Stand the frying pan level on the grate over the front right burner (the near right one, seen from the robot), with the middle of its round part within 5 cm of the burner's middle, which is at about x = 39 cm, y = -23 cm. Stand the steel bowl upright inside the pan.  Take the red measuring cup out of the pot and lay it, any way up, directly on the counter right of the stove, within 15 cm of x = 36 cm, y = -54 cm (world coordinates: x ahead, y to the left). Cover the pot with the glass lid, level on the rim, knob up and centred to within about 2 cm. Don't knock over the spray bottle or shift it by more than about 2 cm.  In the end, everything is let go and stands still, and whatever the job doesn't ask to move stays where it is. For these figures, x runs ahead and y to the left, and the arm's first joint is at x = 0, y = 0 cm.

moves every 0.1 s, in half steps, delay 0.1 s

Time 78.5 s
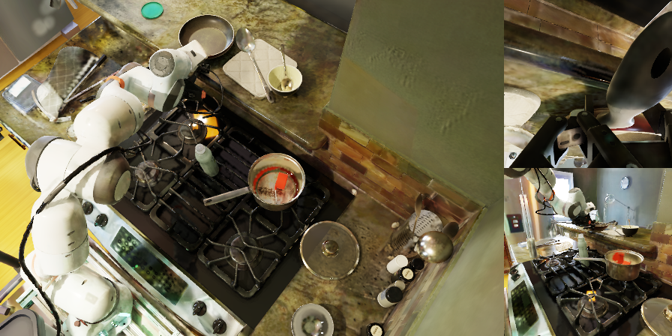C563 R446776489512577563402499519048e405692345

R505500498498502499460
R504500500500502500465
R500500500499502502474
R500500500499502502475
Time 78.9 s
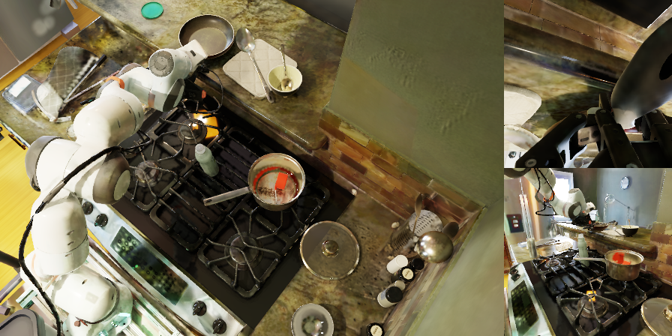C563 R447776489513577563402501519025e405693346

R500500500499502502475
R500500500499502502475
hold
hold
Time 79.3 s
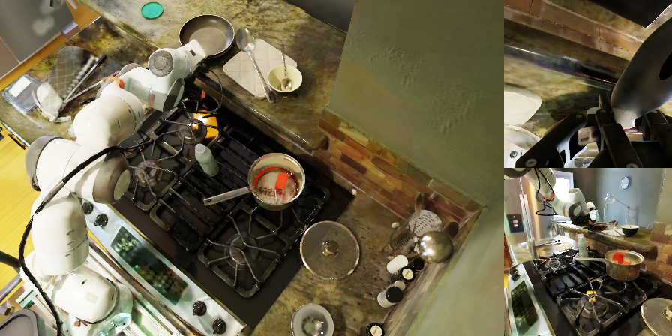C563 R447776489513577563402500520025e405693346

hold
hold
R501472498
R501442498
R502410492
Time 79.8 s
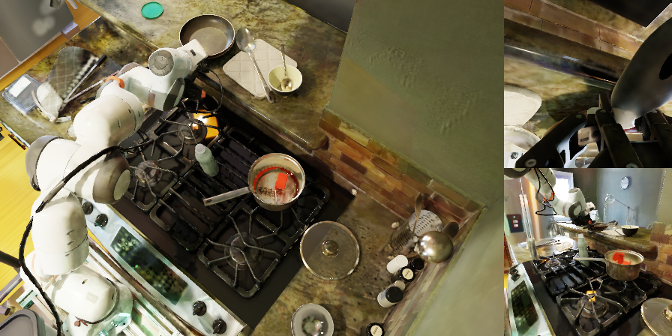C563 R447776490513577562402500520025e404692346

R501380485
R502378474
R502388465
R500418469
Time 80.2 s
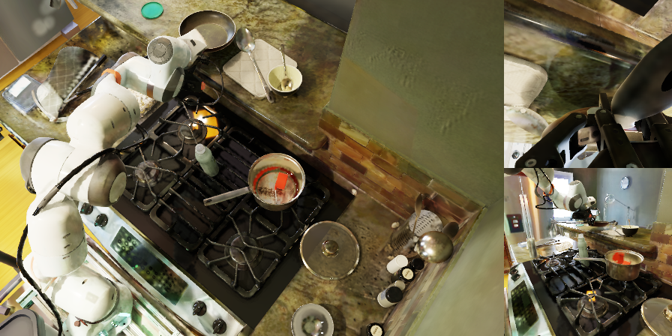C563 R448765489512578561402499521025e403690343

R498448477
R496468482
R494478486
R493480487
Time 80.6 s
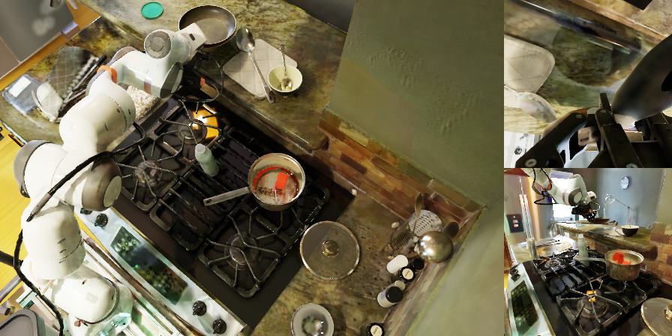C563 R449759487513578561402500521025e402688340

R493476487
R493476487
R494478490
R493486492
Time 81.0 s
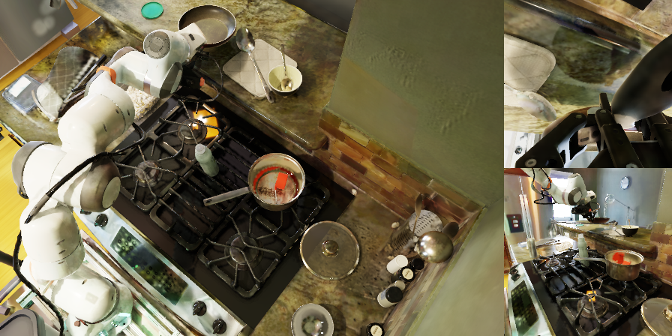C563 R448758486513578561402500521025e402687339

R495494497
hold
R500504504
R504504506
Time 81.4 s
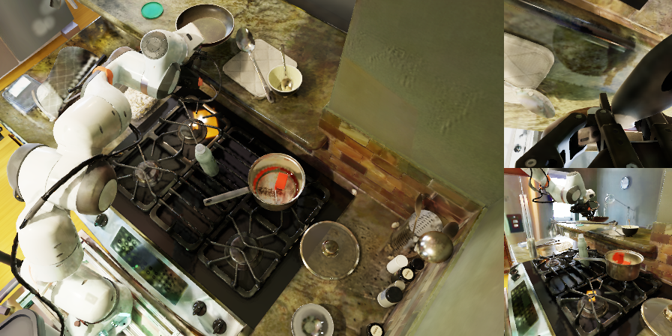C563 R447756485513578562402500520025e401686337

R504502506
R504500506
R503500508
R501502507
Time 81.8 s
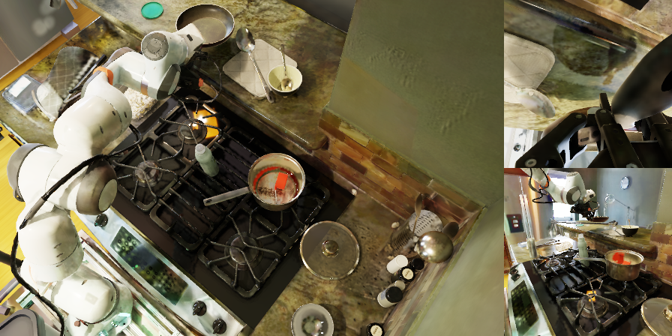C563 R448756485513577562402500520025e401686337

R506488480
R510476454
R510476454
R510468431
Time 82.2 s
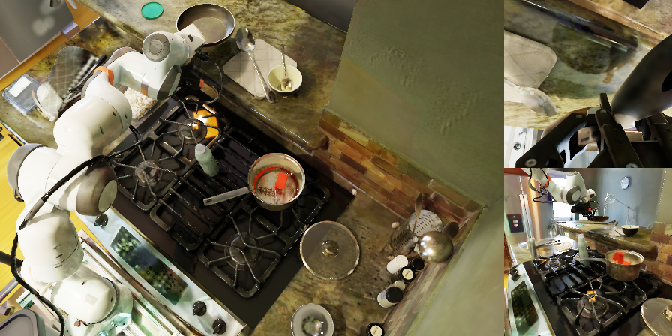C563 R449756484512577563402499520025e401685336

R505462415
R504460399
R500468412
R499472405
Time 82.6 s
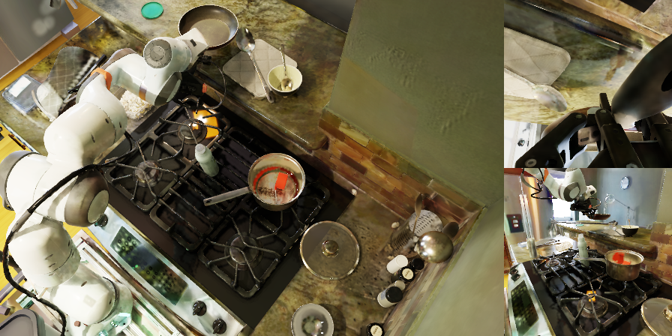C563 R452751475513576564402500520025e399681329

R498478398
R500482390
R499486405
R499488401495502502490
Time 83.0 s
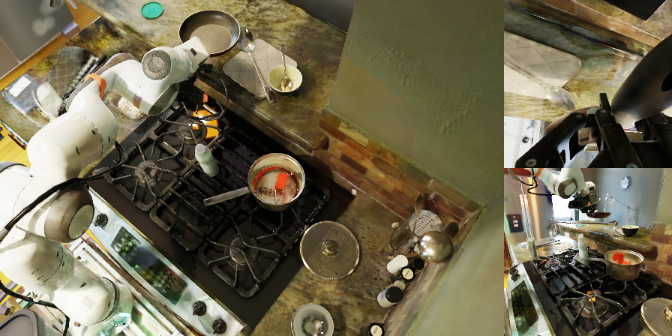C563 R454747464514575564402500520025e395678320

R499492396
R501494388
R500496403
R499494401496502503490
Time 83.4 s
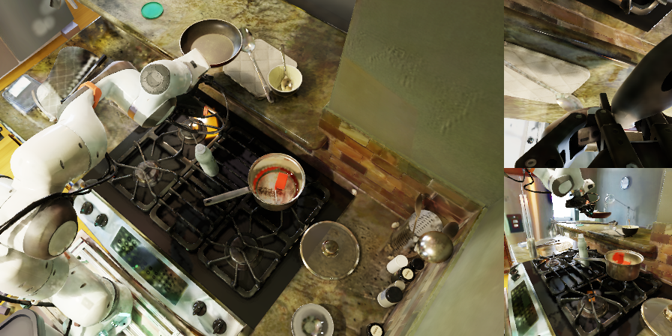C563 R456746452515576564402501521025e390675312

R500494399
R500496390
R498494407
R497494404497502505490
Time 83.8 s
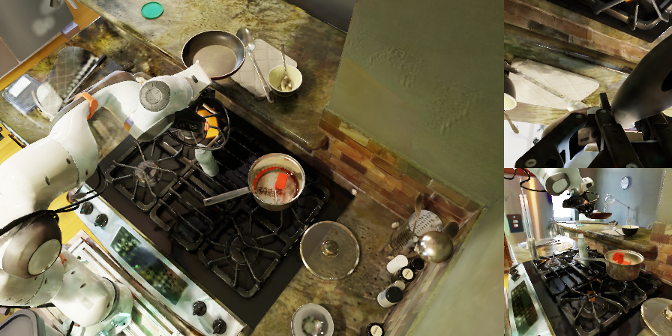C563 R458747440516576563403501523025e385674305

R496492402
R498494394
R496492411
R495492408498500504490
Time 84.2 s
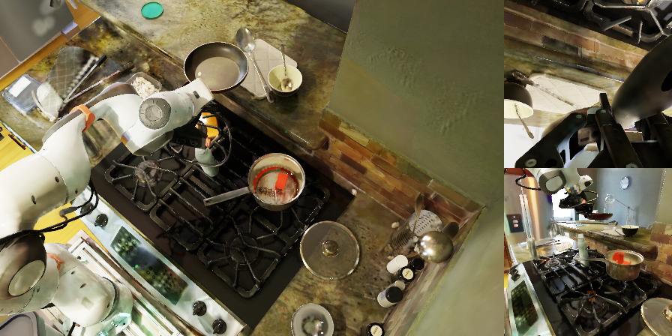C563 R460747428517576563403501524025e381674297

R494492405
R496494397500502504490
R494494414
R494492410
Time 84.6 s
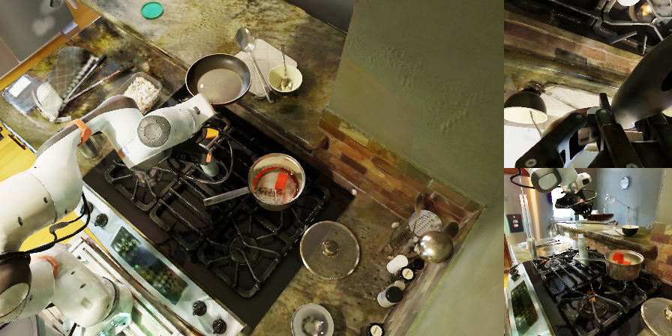C563 R462747416518576562403502526025e376674289

R493492407
R495492399
R493492416499500506490
R493492413
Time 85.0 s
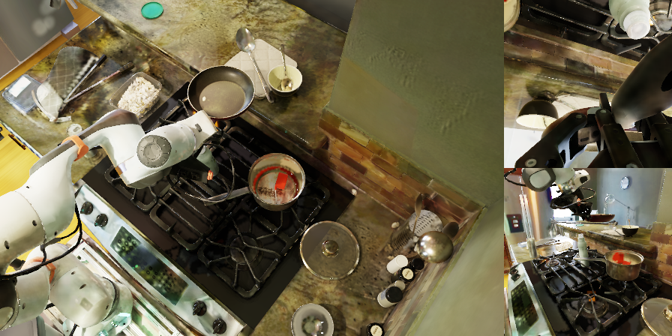C563 R464747404519576562404502527025e371676282

R493492411
R497494400500500504490
R496494415
R496496411
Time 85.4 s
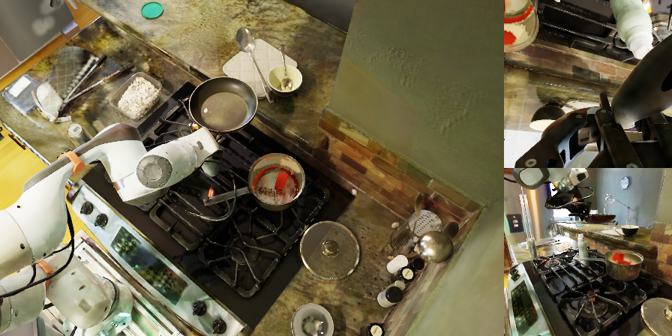C563 R466746392519576562404501528025e366678276

R493498409
R495500399498500504490
R495498417
R494500414
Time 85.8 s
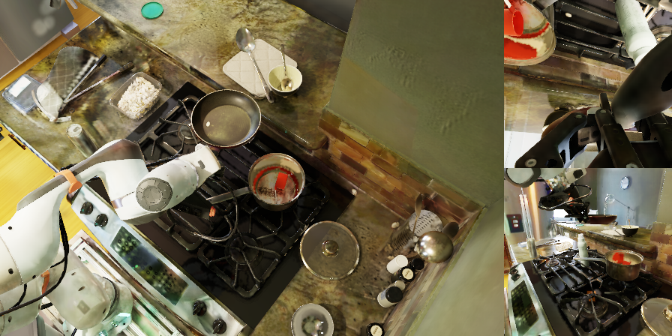C563 R468746380520576562404501530025e361682270

R493504411
R496508402497498505490
R494506419
R494508419
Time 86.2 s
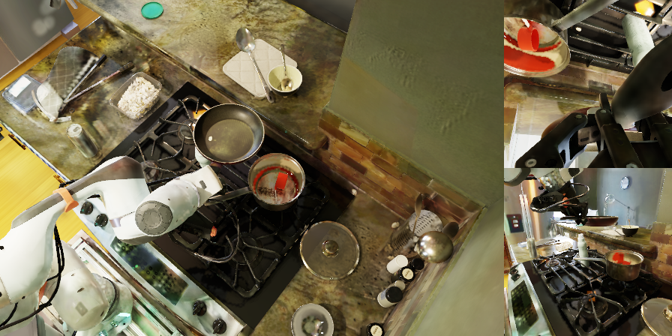C563 R470747368521576562405501531025e356685266

R493512416
R496516406498498504490
R494514423
R493516420
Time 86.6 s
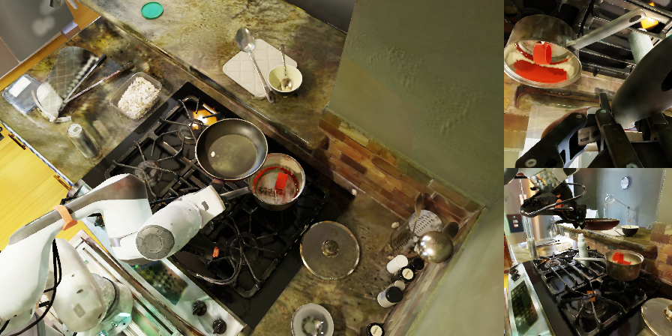C563 R472749356522576561405502531025e352688264

R492520419
R494524410499498506490
R492520427499498506490
R492522427499498506490
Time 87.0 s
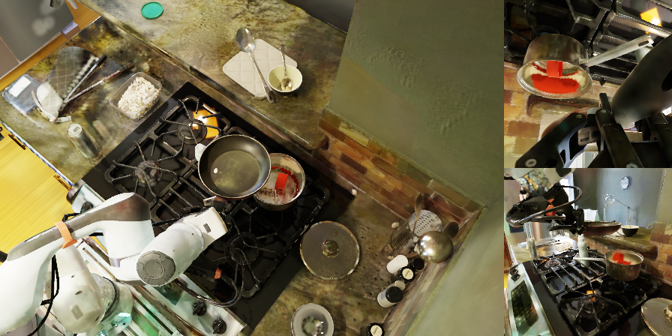C563 R474752344523576561405502532025e348690263

R492526424500496504490
R494532414499496506490
R491526430501496507490
R492526428501498507490
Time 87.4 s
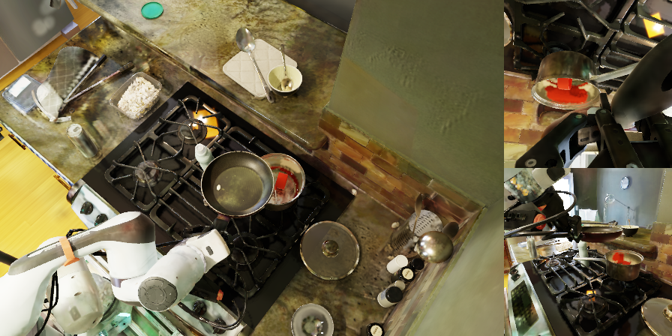C563 R476756335523576560406503533025e347691263

R492528427501496507490
R493534418501496507490
R492528433501496507490
R493536434501496507490
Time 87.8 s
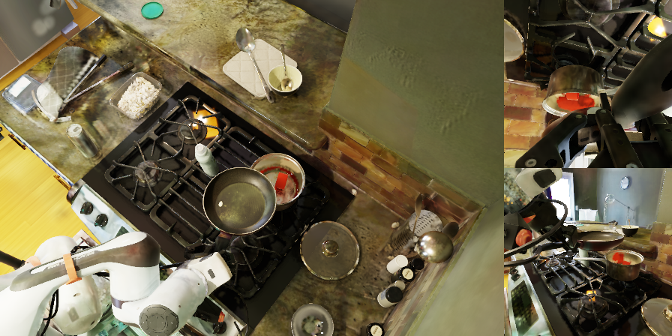C563 R477760322524576561406503534025e345692262

R496546433499496506490
R497556427498496508490e520488501
R494548441498496508490e519486503
R495560453498496508490
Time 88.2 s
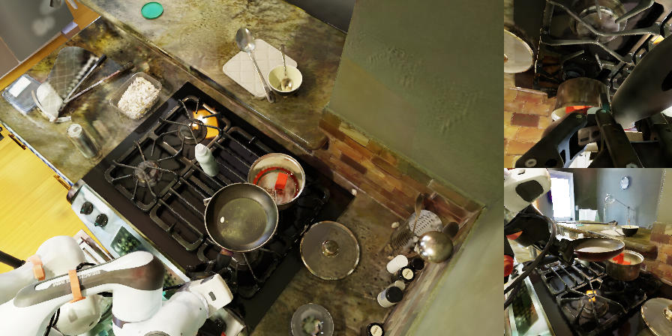C563 R479766313525575561406503534025e346692262

R495574462498496508490
R498590465498496508490
R497576474498498508490
R495582488498496508490
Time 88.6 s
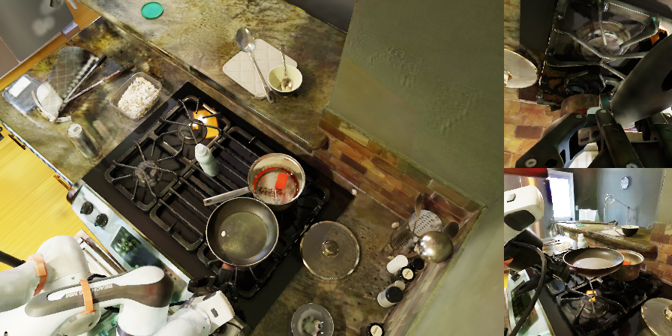C563 R479775306524576561406503534025e349690263

R496586500499496506490
R495596506502496505490
R493578510504496506490
R492574512504496506490
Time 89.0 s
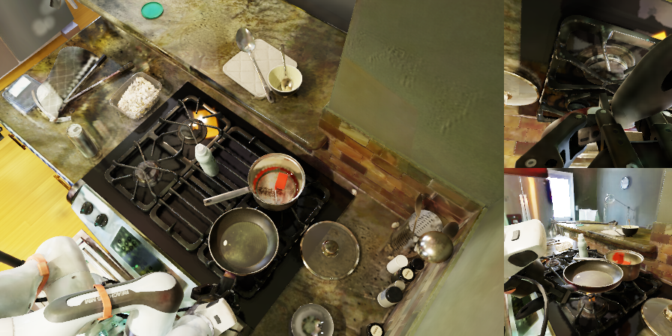C563 R479787303524577559406503534025e356687262

R494562512504498506490
R495558513504498505490
R494552512504498505490
R493544514504498505490
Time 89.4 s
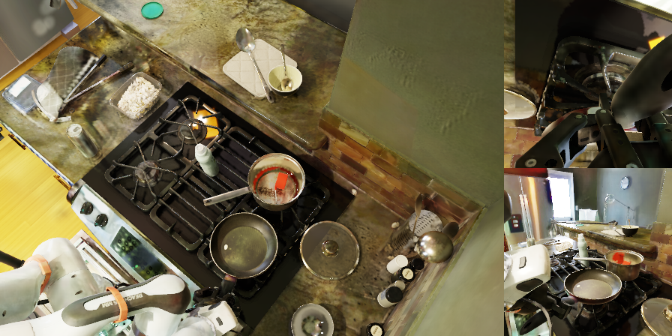C563 R479797303523577559406503534025e363686260

R493536514506498505490
R493530514506498505490
R493526514506496505490
R493524514504496505490
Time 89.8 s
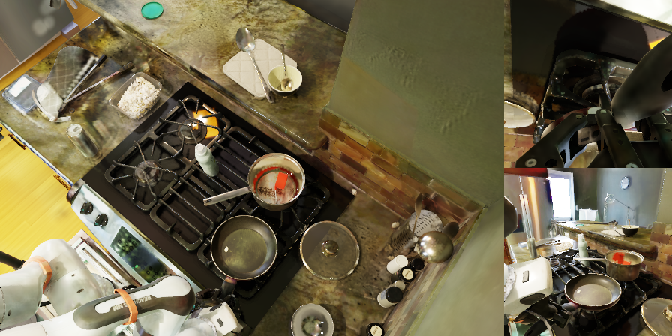C563 R479802303523577559406502534025e367685259

R493522514504498505490
R494524512504498505490
R492522512504498506490
R490520511504496506490
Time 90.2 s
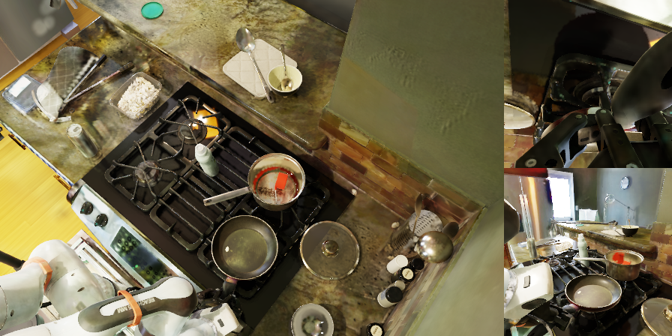C563 R480804304524576560406503534025e369686257

R490516511502496505490
R489514508502496505490
R488512510502496505490
R488512510502496505490
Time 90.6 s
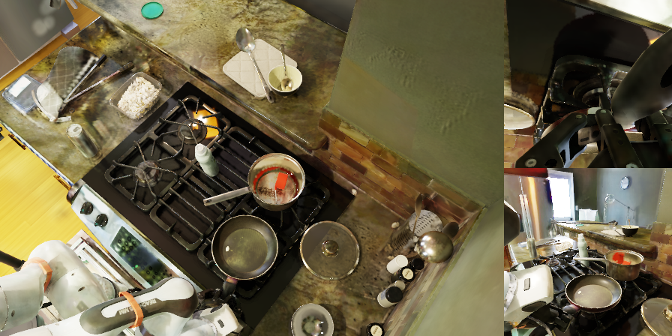C563 R480805304524576560406502534025e370686257

R491512509502496505490
R492510507500496504490
R494506504
R496502500
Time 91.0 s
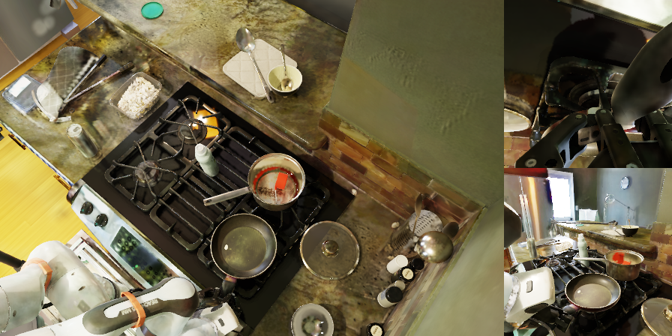C563 R479806305522576561406501533025e371686256

hold
hold
hold
hold
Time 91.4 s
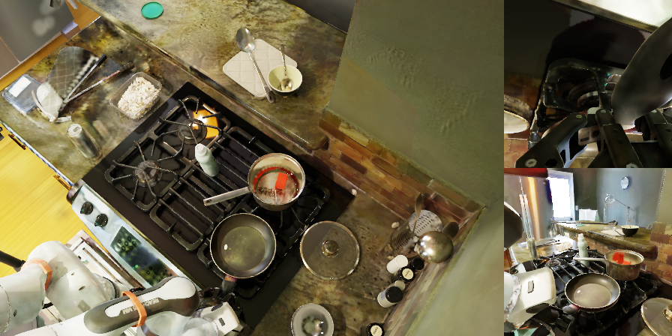C563 R479806305521576561405501533025e372686256

hold
hold
hold
hold
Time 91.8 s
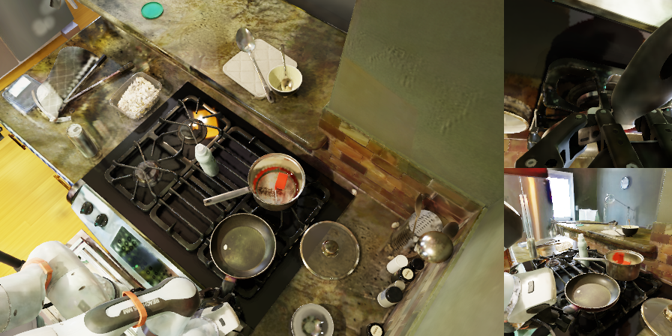C563 R479806305521576561405500532025e372686257

R498498499500500500525
R498498499500500500525
R498500499500500500525
R500500500500502500518
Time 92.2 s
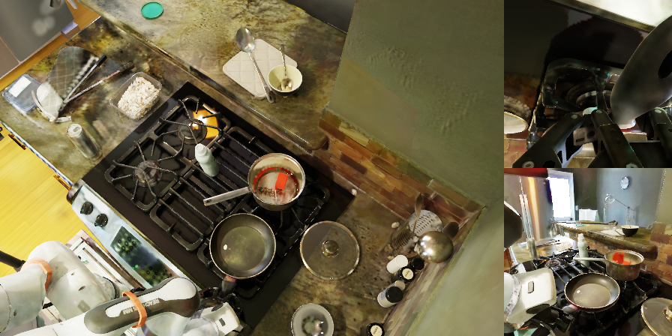C563 R478806305520576561405500532031e372686257

R502500501500502500510
hold
hold
hold
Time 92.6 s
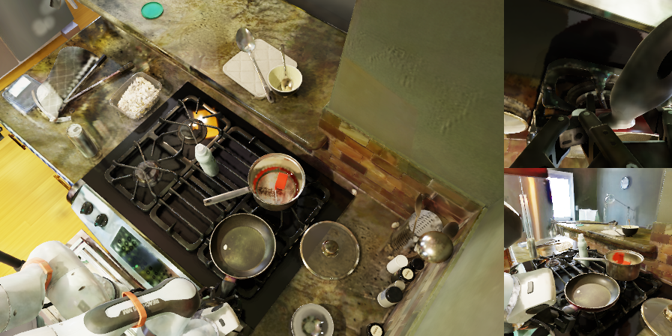C563 R478806305520576561405500532050e371685257

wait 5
R505472498491504500500
R512444495481508502500
R536432487468512502500
R553436480460514504500
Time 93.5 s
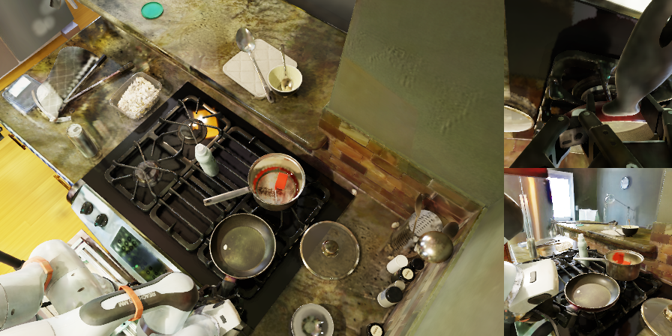C563 R480801305522579557406501535050e370684260

R568458472454516506500
R581480465451518509500
R591502459450518510500
R599516456450518510500
